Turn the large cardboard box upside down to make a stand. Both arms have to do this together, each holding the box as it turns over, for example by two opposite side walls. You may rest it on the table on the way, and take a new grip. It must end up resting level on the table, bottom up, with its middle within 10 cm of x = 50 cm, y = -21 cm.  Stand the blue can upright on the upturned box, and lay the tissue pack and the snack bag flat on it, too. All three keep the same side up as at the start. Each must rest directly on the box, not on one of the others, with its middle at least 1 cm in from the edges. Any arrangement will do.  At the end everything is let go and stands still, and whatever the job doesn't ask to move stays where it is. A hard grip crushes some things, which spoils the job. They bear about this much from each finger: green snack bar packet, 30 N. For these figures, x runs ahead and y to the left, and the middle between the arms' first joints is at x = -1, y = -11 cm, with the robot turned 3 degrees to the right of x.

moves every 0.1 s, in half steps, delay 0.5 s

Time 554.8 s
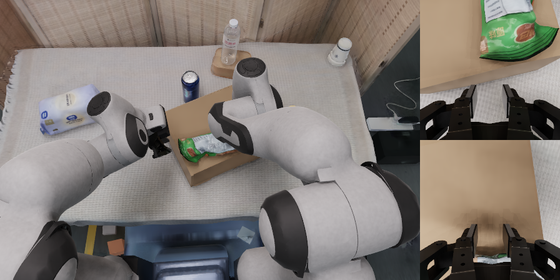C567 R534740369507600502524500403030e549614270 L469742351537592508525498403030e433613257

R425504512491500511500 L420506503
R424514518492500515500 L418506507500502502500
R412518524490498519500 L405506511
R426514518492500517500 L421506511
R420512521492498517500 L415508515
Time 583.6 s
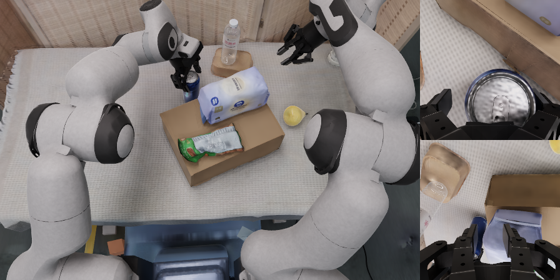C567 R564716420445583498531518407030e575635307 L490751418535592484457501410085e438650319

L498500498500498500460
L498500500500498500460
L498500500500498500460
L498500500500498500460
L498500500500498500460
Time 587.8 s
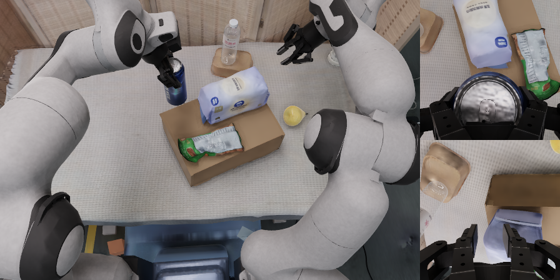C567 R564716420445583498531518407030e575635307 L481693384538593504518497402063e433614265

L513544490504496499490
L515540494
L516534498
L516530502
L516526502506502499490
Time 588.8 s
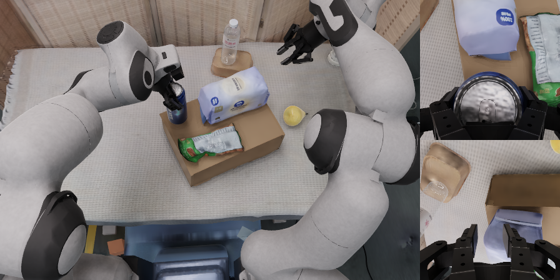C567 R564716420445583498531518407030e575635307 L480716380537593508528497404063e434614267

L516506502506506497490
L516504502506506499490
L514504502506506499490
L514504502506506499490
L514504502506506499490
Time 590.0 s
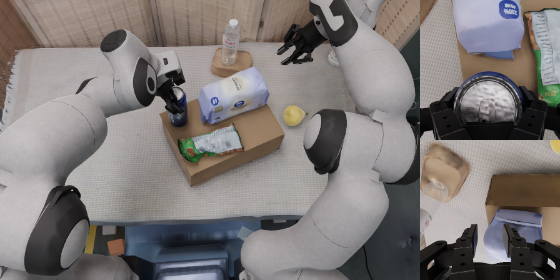C567 R564716420445583498531518407030e575635307 L481721380537593509528498404063e434614269

hold
L500502500500500500522
L500502500500500500522
L500502500500500500522
L500502500500500500515
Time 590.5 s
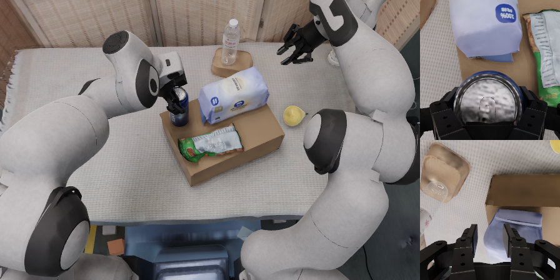C567 R564716420445583498531518407030e575635307 L482721380537592510526500403063e435614269

hold
L496498499
L496496499
L498496498
L498496498
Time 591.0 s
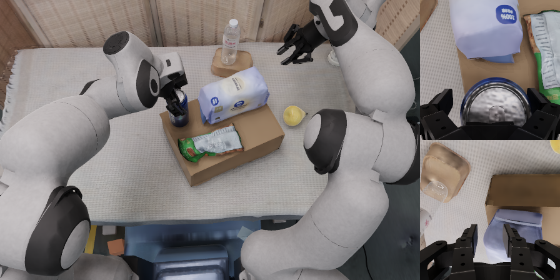C567 R564716420445583498531518407030e575635307 L483721380537592510526500403085e435615269

L498496498
L498496498
L498496498
L498480498
L496464499
L496434497
L495410495
L493396493
L489394491
L487414490497498504500
L485434490495498507500
L483458492495496507500
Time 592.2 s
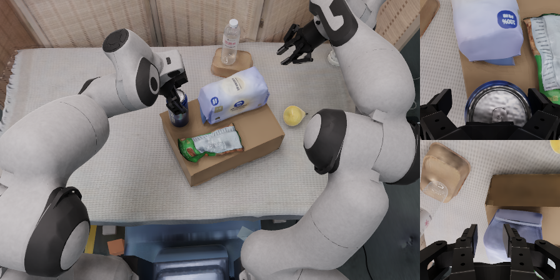C567 R564716420445583498531518407030e575635307 L484716381539592510525500403085e434614267

L483472494495496507500
L483486496495496507500
L483492494495498507500
L485496494495498507500
L485496494495498507500
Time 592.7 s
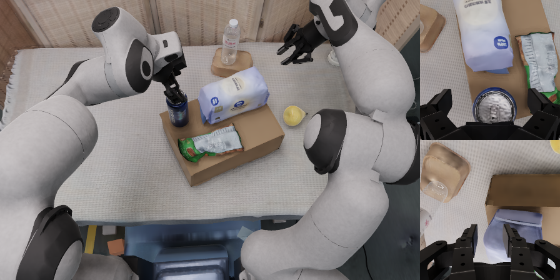C567 R564716420445583498531518407030e575635307 L484700380540591511525501403085e434613261

L485496496495498507500
L485496496497498506500
L488494498497496504500
L492496497
L496498497
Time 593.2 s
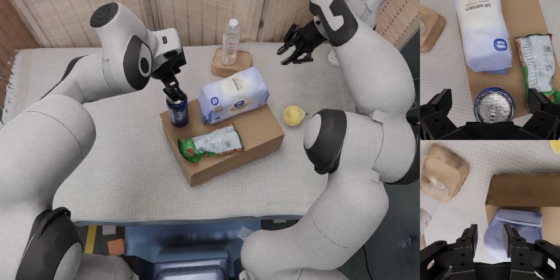C567 R564716420445583498531518407030e575635307 L484699380540591511525500403085e433613261

hold
hold
hold
R500500500500500500540
R500500500500500500540
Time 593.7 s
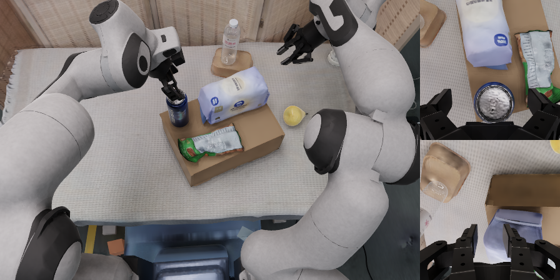C567 R564716420445583498531518407030e575635307 L482699380538592509526499403085e433613261

R500500500500500500540
R500500500500500500540
R500500500500500500527
R500500500500500500515
hold
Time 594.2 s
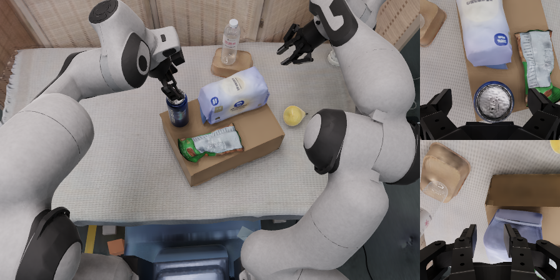C567 R564716420445583498531518407045e575635307 L482698380537592509527499404085e433613261

hold
hold
hold
hold
hold
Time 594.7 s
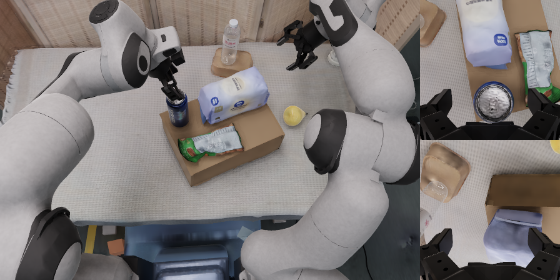C567 R564716420445583498531518407085e575635307 L482698380537592509526499404085e433613260

hold
hold
hold
hold
hold
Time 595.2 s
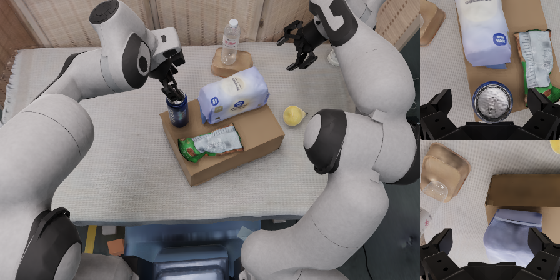C567 R564716420445583498531518407085e575635307 L482699380537592509526499404085e433613260

hold
hold
hold
hold
hold
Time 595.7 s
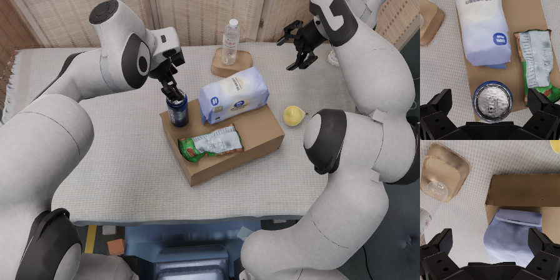C567 R564716420445583498531518407085e575635307 L482699380537592509526499404085e433613260

hold
hold
hold
hold
hold
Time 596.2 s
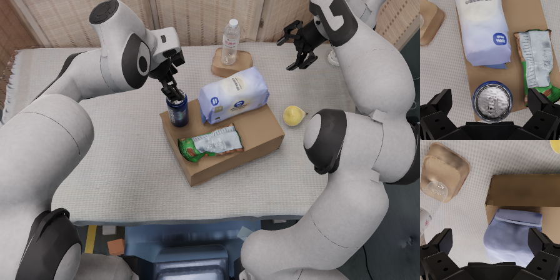C567 R564716420445583498531518407085e575635307 L482699380537592509526499404085e433613260

done
